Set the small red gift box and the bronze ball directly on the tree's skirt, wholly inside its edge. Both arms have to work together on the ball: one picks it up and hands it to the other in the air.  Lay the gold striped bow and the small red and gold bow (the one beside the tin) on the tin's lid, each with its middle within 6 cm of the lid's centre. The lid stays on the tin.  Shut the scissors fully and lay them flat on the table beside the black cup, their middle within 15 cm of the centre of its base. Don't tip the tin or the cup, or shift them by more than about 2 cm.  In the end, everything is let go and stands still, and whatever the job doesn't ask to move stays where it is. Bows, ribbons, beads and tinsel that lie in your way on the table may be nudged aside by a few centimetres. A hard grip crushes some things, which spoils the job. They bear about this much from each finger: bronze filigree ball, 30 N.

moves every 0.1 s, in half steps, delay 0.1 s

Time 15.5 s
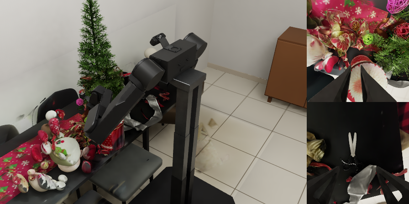C535 R484817742494599510586500551092e546767686 L411776616472595513541499591023e426736539

Le480476504
Le462454510
L495488504e453438515
L498488507e453436518
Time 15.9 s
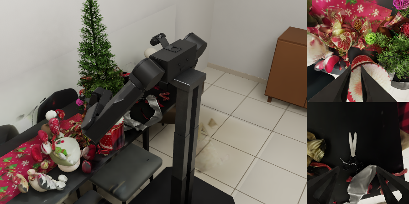C535 R484817742494599510586500551092e546767686 L411778615472595512540500592023e422732540

L506498501e454432519
L500498490e454424519
L491492489497498505500e454416519
L494496487495496504500e456414522
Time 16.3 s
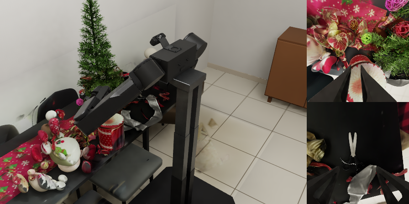C535 R484817742494599510586500551092e546767686 L412777617474595515542497591023e416722543

L499504486494496502500e453400528
L500504490e444376535
L492494493e440354543
L488488492498498507500e444350545
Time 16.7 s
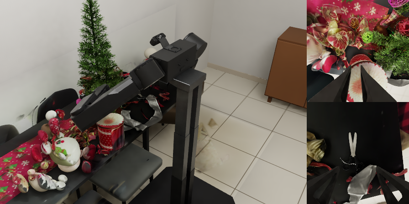C535 R484817742494599510586500551092e546767686 L412779617475596514542498591023e412715545

L489490483497496505500e456362544
L487492477495492507500e468394531
L479492474493490508500e481428518
L478494476493492508500
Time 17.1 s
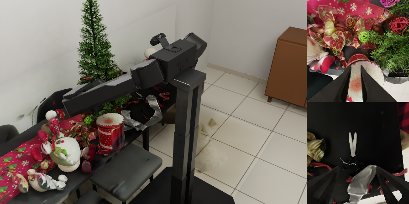C535 R484817742494599510586500551092e546767686 L413777618475595516544496590023e406700550

L490504478494492502500
L498506478494492499500
L495506478494492502500
L496504480496492501500
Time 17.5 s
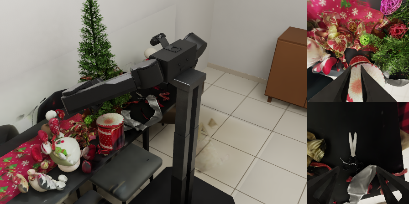C535 R484817742494599510586500551092e546767686 L412776618473595515543498590023e405697551

L497504484497496500500
L500502490
L497498497
hold
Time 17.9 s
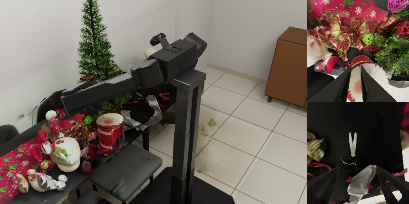C535 R484817742494599510586500551092e546767686 L411777615472595513541499591023e405696550

hold
hold
hold
hold
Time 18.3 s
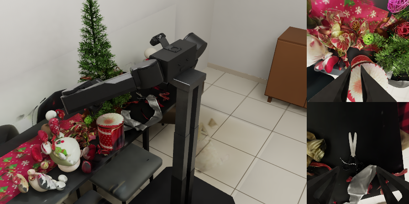C535 R484817742494599510586500551092e546767686 L411777615472595513541499591023e405696551

R498512507 L498504507497500497500
R497524513 L494508512497500493500
R495536517500502500500 L481514528496500488500
R494544521 L477520544492502483500e492508545
R498544510 L466522550492502483507e493512552
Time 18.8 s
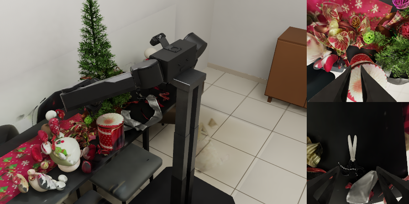C535 R482822744493599512586500551092e545766687 L409779617480598509541500591023e404694554

R504538502 L476528550495498478507
R502524486 L475538536494498487505
R497512474 L471546528495500494500
R494504467 L486556511496500495500e507550518
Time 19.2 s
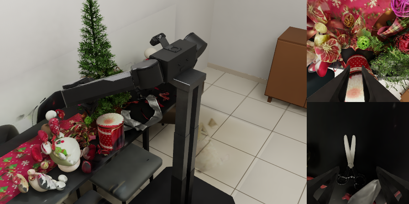C535 R483828744494599511586499551092e543766688 L406784626494600506541497591029e403696562

R492504452 L493562501e511562504
R504502451 L515570496500496490500
R510500456 L510562502499500493500
R514500463 L499556506
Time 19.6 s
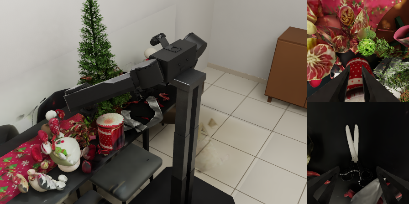C535 R483828738494599510586500550092e544768683 L404796625497600504541498591029e405705564

R514500466 L503558503500498497500e514550504
R505500481502500499495 L509550498e513546500
R497500493500500500495 L511536501
R493500498500500500490 L503514507
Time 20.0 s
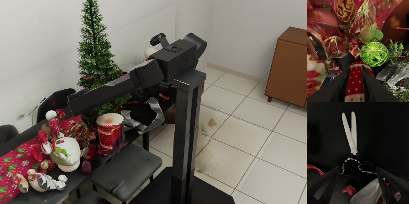C535 R485828734494599511587499550089e547770680 L404805624498600503540498592029e406711565

R494500502500500500493 L502504512
R494500502500500500490 L503500513
R496500501500500500490 L503500513
R497500500500500500490 L504500512
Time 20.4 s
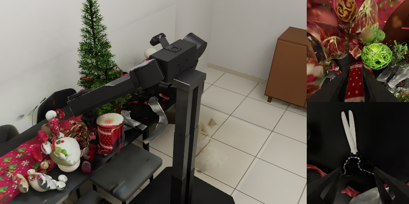C535 R484828734494599511586500550074e547770680 L404806625498600503540498592029e406712565

R497500500500500500490 L503502507
R497500500500500500490 L504504502
R497500500500500500490 L503504500
R497500500500500500495
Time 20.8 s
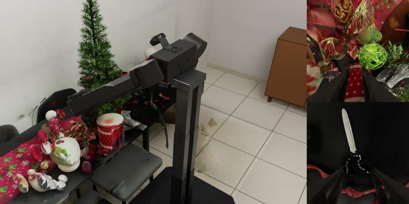C535 R484828734494599511586500550065e547770680 L404806626498600504540497592029e407712566

R497500500500500500495
R497500500500500500495
R497500500500500500505
hold
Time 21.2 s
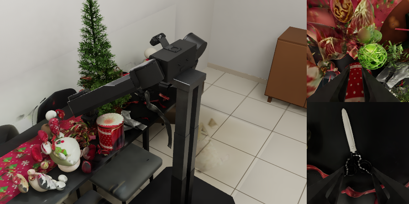C535 R484828734495599511586499550065e547770680 L404806626498600504540497592029e407712566

hold
hold
hold
hold
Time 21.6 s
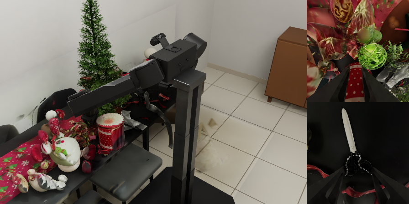C535 R484828734494599511586499550065e546770680 L404806626498600504540497592029e407712566

hold
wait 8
R500488500
R500474500
R498478501
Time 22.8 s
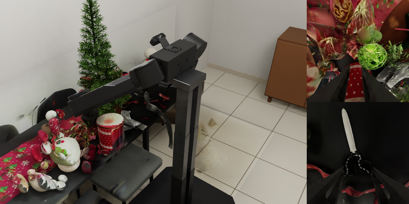C535 R484828734496599510586499550065e546770680 L404806626498600504540497592029e407712566

R497482505504500505500
R500492503
R501494502
R503496500
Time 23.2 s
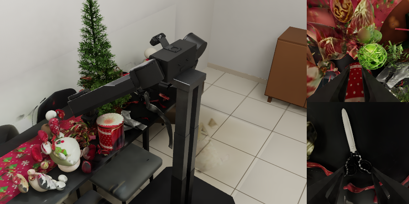C535 R484826734495599510587499550065e546770680 L404806626498600504540497592029e407712566

R503496500
R501496502
R503500500
R504502499
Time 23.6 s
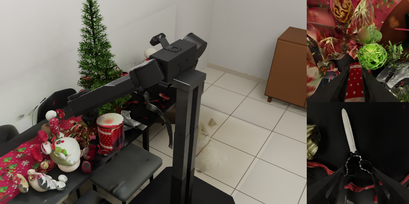C535 R483825735494599511586500550065e546770680 L404806626498600504540497592029e407712566

R504502499
R506504501
R507504499
R504504499
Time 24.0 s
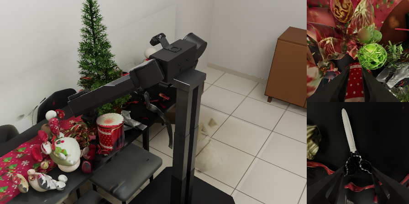C535 R483825734494599511586500550065e546770680 L404806626498600504540497592029e407712566

R502504499
hold
hold
R492500512500496500500 L501500502500500500520
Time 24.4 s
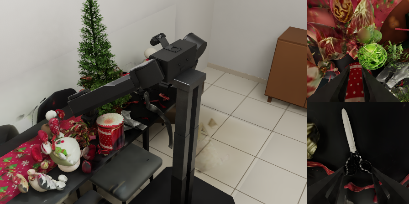C535 R483825734494599511586500550065e546770680 L404806626498600504540497592029e407712566

R486498524500492500500 L501500504500500500520
R477498539500482500500 L502500509500500500529
R472494558502472499500 L502500509500500500520
R477496567505462496500 L501500507500500500529
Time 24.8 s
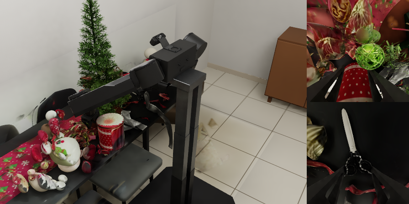C535 R479825737491599509580502559065e545768684 L405806627498600505541497591061e407713567

R479504563502452496500 L499500506500500500520
R489512547501462494500 L498510501502500499506
R499512540501478494500 L499522498503498497500
R501518520499488496500 L498536488503496497495
